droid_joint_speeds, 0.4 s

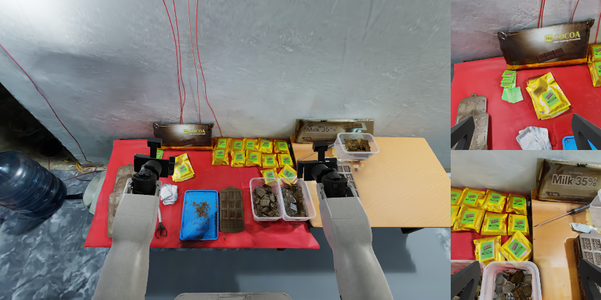R joints 6 -8 -1 98 0 -41 1, 591 -291 299, 78 -7 -62, 1 -99 13, 90. L joints -5 9 0 -97 0 39 0, 603 288 305, 80 8 -60, -2 -99 -16, 89. Torso joints -428. Base. Camera 160 58 1018, 56 -3 -83, -1 -100 2

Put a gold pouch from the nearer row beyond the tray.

[0.00, 0.00, 0.00, 0.00, 0.00, 0.00, 0.00, 0.01, 0.00, 0.00, 0.00, 0.00, 0.00, 0.00, 0.00, 0.01, 0.000, 0.049, -0.003, -0.001]
